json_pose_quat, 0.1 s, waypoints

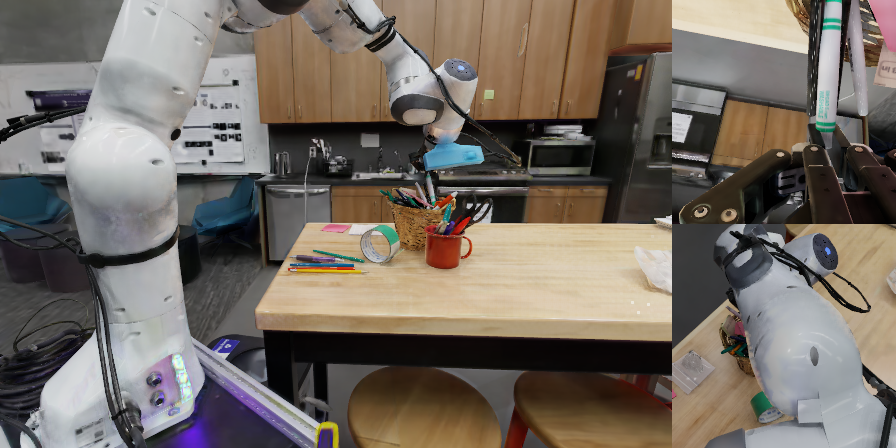R 761 -95 181, 56 41 -71, -67 74 -10, 12. Camera -187 -499 317, 76 59 -27, 61 -79 -2
{"arm": {"position": [0.761, -0.095, 0.181], "rotation": [0.366, -0.348, 0.858, 0.093], "gripper": 0.012}}

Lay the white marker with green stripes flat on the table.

{"arm": {"position": [0.769, -0.084, 0.201], "rotation": [0.365, -0.354, 0.857, 0.085], "gripper": 0.000}}
